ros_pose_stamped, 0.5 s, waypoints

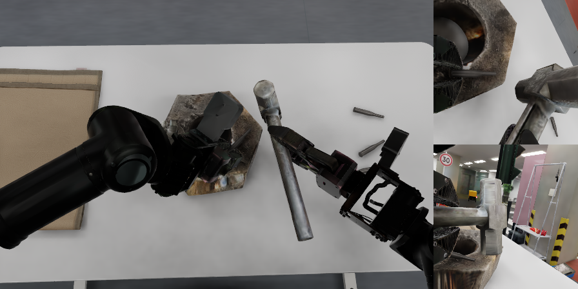R 485 -132 177, 67 72 -18, 3 -27 -96, 30. L 494 -55 86, 46 -40 -79, -65 -76 1, 13. Camera 149 -4 864, 42 -3 -91, -2 -100 2
right_pose: {position: {x: 0.4851, y: -0.1325, z: 0.1773}, orientation: {x: -0.740, y: 0.206, z: -0.293, w: 0.569}}
right_gripper: {position: 0.0303}
left_pose: {position: {x: 0.4941, y: -0.0551, z: 0.0861}, orientation: {x: 0.888, y: -0.328, z: 0.301, w: 0.116}}
left_gripper: {position: 0.0128}

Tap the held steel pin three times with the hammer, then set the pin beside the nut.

right_pose: {position: {x: 0.5002, y: -0.1679, z: 0.1460}, orientation: {x: -0.827, y: 0.150, z: -0.355, w: 0.410}}
right_gripper: {position: 0.0000}
left_pose: {position: {x: 0.4431, y: -0.0109, z: 0.1171}, orientation: {x: 0.906, y: -0.244, z: 0.321, w: 0.128}}
left_gripper: {position: 0.0000}
